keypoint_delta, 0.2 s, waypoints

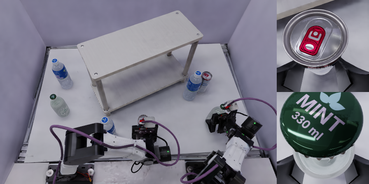R 362 873 395, -28 46 85, 96 8 28, 61. L 22 869 350, -9 30 95, 100 5 8, 53. Camera 942, 0 85 53, 100 0 0

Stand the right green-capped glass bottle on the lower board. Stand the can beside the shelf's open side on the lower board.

R491467537538492516458480496 L496474514458488500538496504
